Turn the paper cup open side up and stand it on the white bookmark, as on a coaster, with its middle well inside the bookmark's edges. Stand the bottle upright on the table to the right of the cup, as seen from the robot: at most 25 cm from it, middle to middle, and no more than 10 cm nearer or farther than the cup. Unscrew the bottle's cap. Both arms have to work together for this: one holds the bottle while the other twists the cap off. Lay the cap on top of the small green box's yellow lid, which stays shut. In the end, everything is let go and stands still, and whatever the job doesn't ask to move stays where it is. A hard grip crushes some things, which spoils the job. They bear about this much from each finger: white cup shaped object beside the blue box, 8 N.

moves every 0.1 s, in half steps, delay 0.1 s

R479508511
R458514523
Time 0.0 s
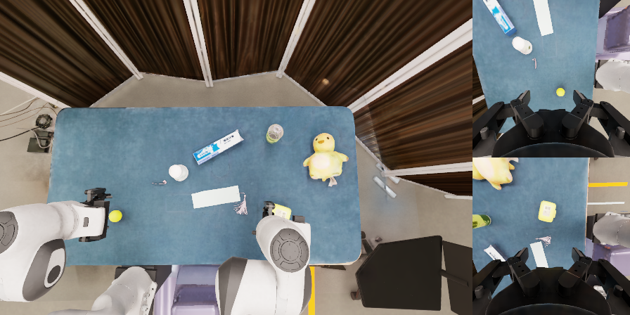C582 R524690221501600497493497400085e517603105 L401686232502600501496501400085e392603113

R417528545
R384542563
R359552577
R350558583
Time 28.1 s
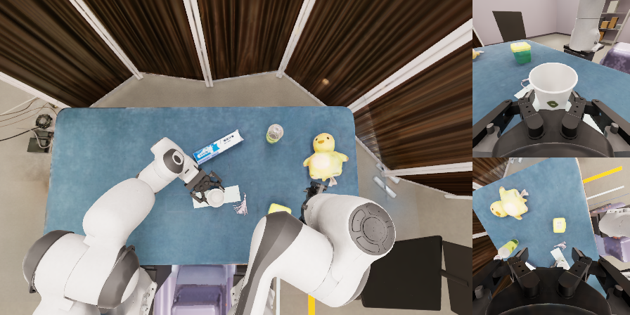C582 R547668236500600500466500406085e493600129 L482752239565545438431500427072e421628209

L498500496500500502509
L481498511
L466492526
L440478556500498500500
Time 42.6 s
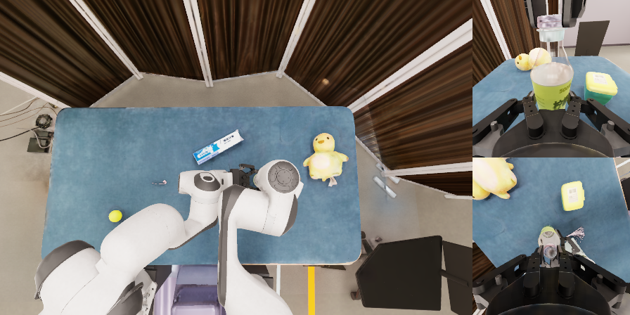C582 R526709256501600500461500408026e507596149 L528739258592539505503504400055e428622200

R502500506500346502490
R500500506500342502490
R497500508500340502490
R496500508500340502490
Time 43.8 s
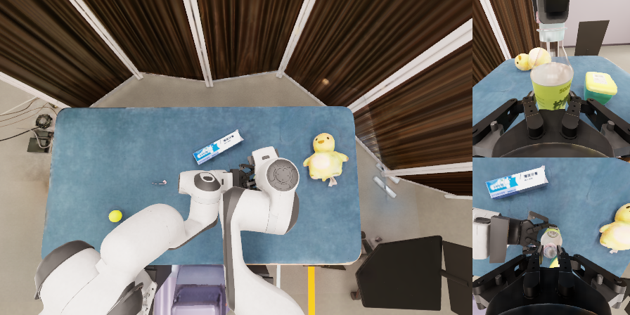C582 R525708257500600500593500537026e513596149 L528739258592539505503504400055e428622200

R498494500500384500490
R498486500500430500490
R500480500500464500490
R500472500500480500490 L504500498
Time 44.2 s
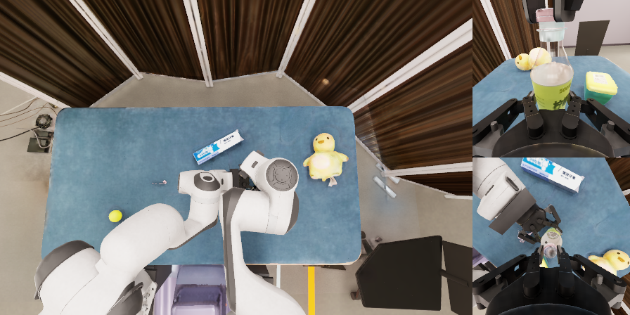C582 R524708257500600500561500579026e514595149 L528739258592539505503504400055e428622200

R500472500500488500490 L504500498
R500476500500490500490
R500484496500492500490
R501490492498492502490
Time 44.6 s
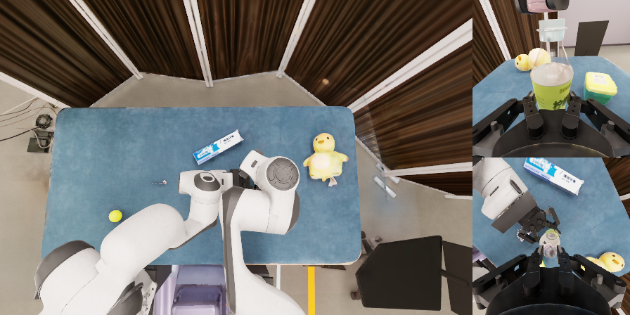C582 R524706259500600501558499581026e514595149 L529739258592539504503505400055e428622200

R501492490498492502490
R499492490498492502490
R499492492498494500490
R496492494
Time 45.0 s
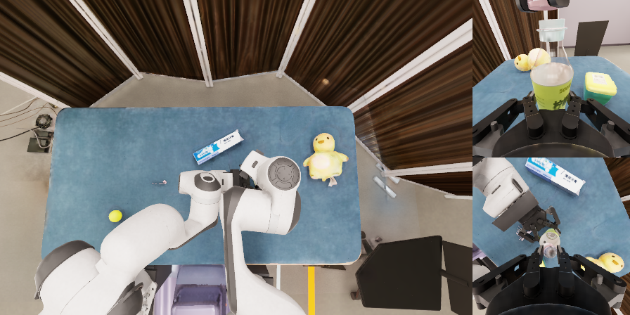C582 R525706258500600500556500583026e514595148 L529739258592539504503505400055e428622200

R496494496
hold
hold
hold
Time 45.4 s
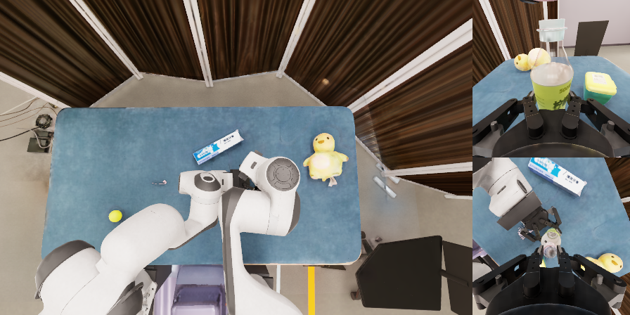C582 R524704257500600500555500583026e514595147 L529739258592539504503504400055e428622200

hold
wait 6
R509492491500502502490 L500502502502500500530
R515480479500506502490 L500502502502500500530
R538480444500514500490 L500502502500500500530
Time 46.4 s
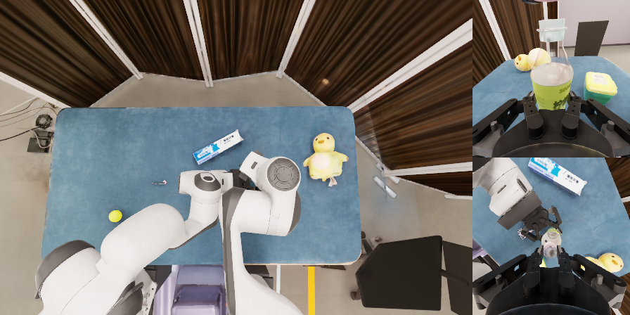C582 R525704257500600499556500583026e514595146 L529739258592539504503505400059e428623200

R558480413502520500490 L500500502500498500522
R574492382504528500490 L474492500500498500513
R581500363504534502490 L450484497
R579532361504538502490 L412466492
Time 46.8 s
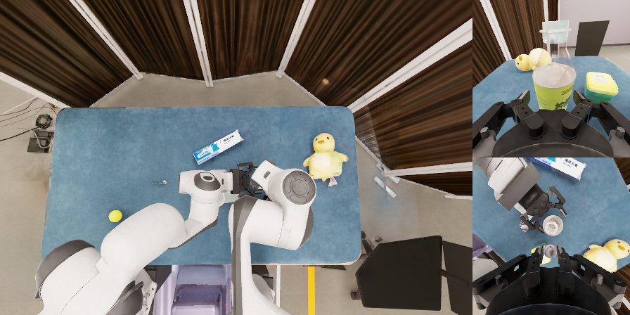C582 R534703247501600498564501577026e512595139 L528739259592539505503505400085e427622200

R573558366506542500490 L379448484
R553600397506542500490 L391430477
R537630426508542499490 L416418471
R521644453506542498490 L450432465498506502500
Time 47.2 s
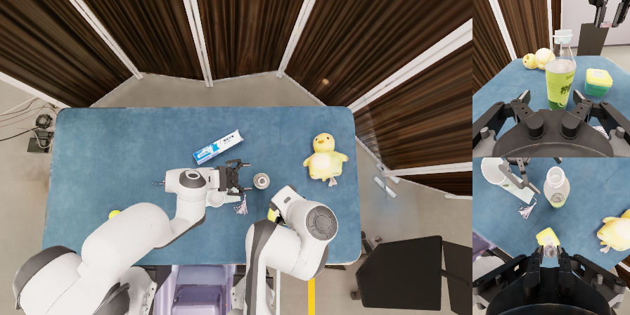C582 R545712228500600498576502564026e508596130 L516735262592538508506506400084e422618198

R514646469504540500490 L474454460496506502500
R509624485504532500490 L484474463494506502500
R506604496504524500490 L488488467494506504500
R504578504502518500490 L488494469494506504500
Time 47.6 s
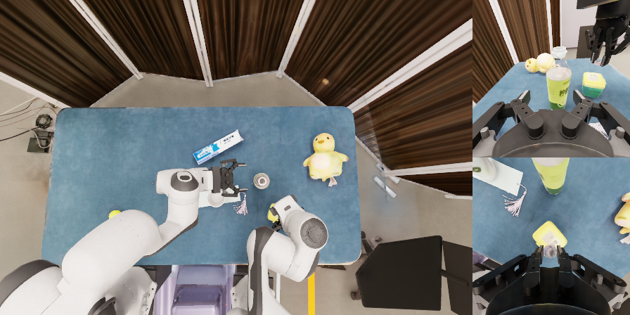C582 R548731222500600499585500552026e512595138 L512729261592537508505508400084e419613194

R503558508502512500490 L490492473494504504500
R503546510502510498490 L491490477494504502500
R503540510504508498490 L493490486
R503528510502506498490 L497492492
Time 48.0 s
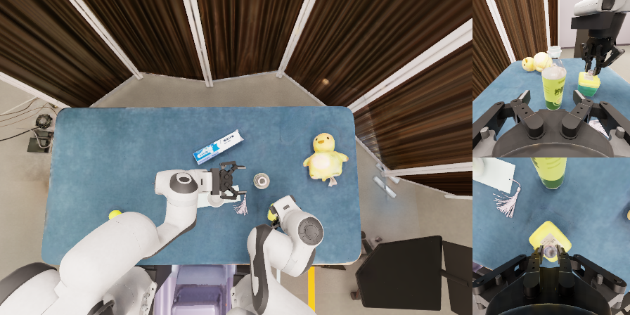C582 R548740221499600499587502549026e517595146 L512729258592539505503505400084e418612193

R503520508502506498490 L498498498
R503512508502506496490
R505506510502506496490 L500504502
R505504510502506496490 L502504502
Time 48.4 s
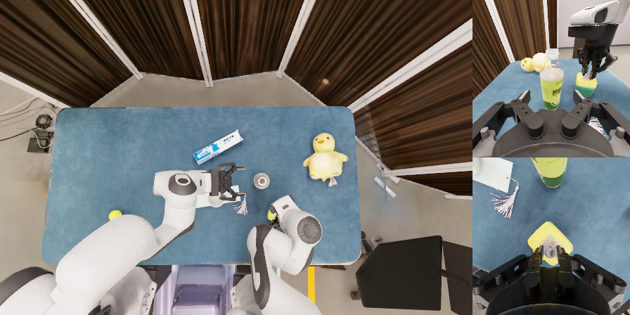C582 R548742221498600499587502549026e519595149 L511727257592539504503505400084e418611192

R505504510504506496490 L502504504
R503504508 L502504502
R502504504 L502504502
L502504502
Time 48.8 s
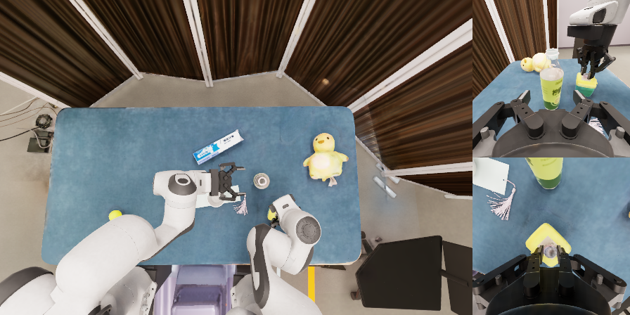C582 R548743223500600500588500547026e519595150 L511728257592539504503505400084e418611192

L502504502
L502504502
L502504502
L502504502
R500498498500500500522 L502502502
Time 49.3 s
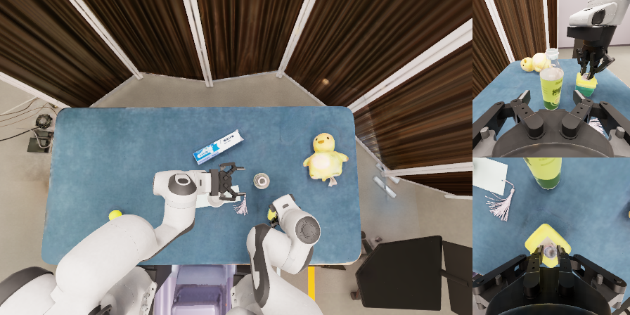C582 R548743223500600500589500546026e520595151 L511728257592539504503504400084e418611192

R500498498500500500522 L502502504
R500498500500500500522 L502500504
R500498498500498500515 L502500504
R500478498500498500507 L502500504
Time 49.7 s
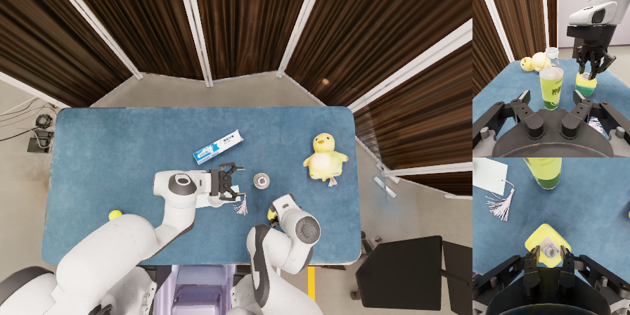C582 R548743223500600500589500546045e519595150 L511728257592539504503504400084e418611192

R500456498 L502500504
R500422496 L502500504
R500392496
R500370496
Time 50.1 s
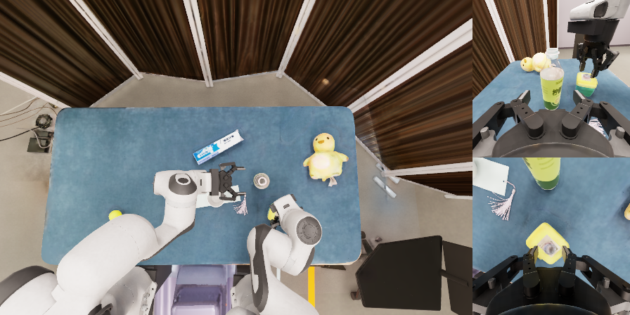C582 R549739223501600500589499546048e517595146 L511728257592539504503504400084e418611192

R496358494
R492376494
R489400491502496504500
R484438493502496506500
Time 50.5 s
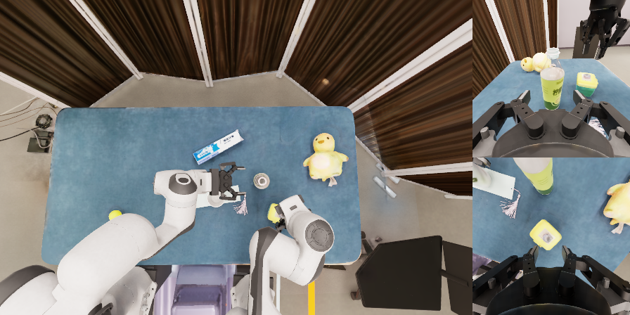C582 R551721222503600500589498545048e508596131 L511728257592539504503504400084e418612192

R484466493499494508500
R484484497499494508500
R484492499499494508500
R484492499499494508500
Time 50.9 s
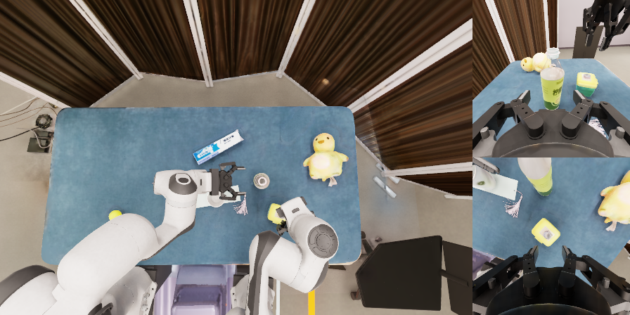C582 R551716222504600500590497544048e505598126 L511728257592539504503504400084e418612192

R484492499499494508500
R486492501499496508500
R490492503502496506500
R494494504
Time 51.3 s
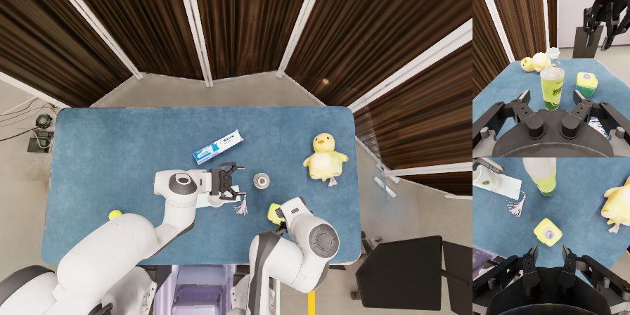C582 R550716221501600500589499546048e506598125 L511728257592539504503504400084e418612192

R498496502
hold
hold
hold
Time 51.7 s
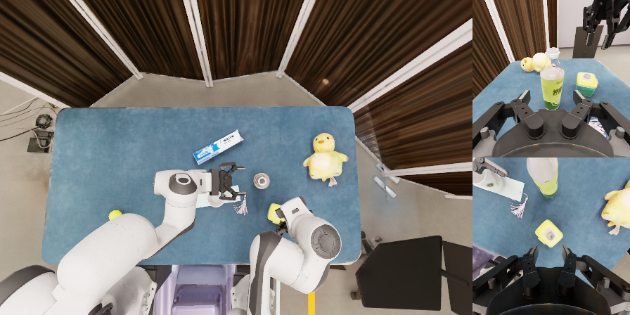C582 R549715222500600500588500547048e506598125 L511728257592539504503505400084e418612192

hold
hold
hold
hold
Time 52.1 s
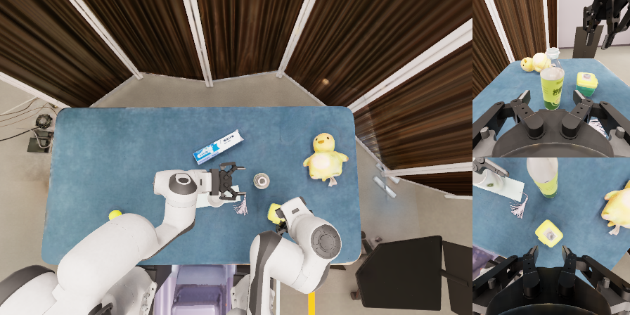C582 R549715222500600500588500547048e506598125 L511728257592539504503505400084e418612192

hold
hold
hold
hold
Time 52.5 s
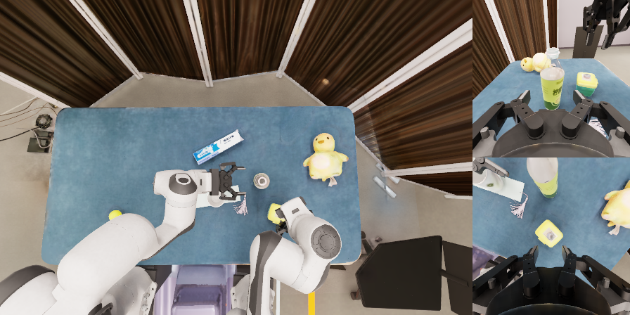C582 R549715222500600500588500547048e506598125 L511728257592539504503505400084e418612192

hold
hold
hold
hold
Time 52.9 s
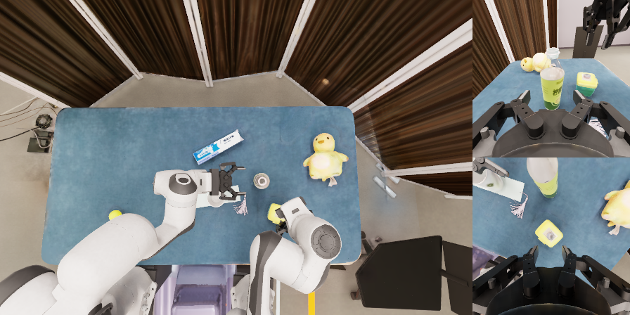C582 R549715222500600500588500547048e506598125 L511728257592539504503505400084e418612192

done
